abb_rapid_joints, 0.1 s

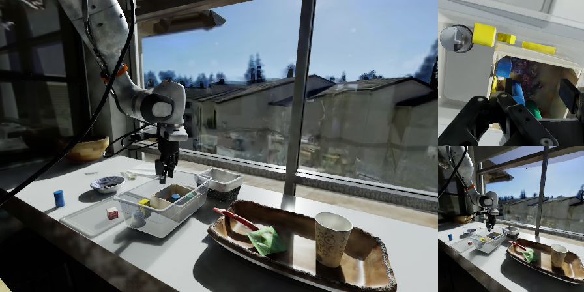R joints 18 17 -12 -128 18 145 65, 545 75 133, 0 13 -99, 96 27 4, 57. Camera -13 -469 435, 84 49 -22, 50 -86 2
MoveAbsJ [18.4,17.0,-12.4,-128.0,18.5,145.4,64.6], vmax, fine, tool0;
g_MoveTo 57.4;

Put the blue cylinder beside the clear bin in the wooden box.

MoveAbsJ [27.9,10.0,-11.8,-135.6,11.7,146.6,80.8], vmax, fine, tool0;
g_MoveTo 58.1;
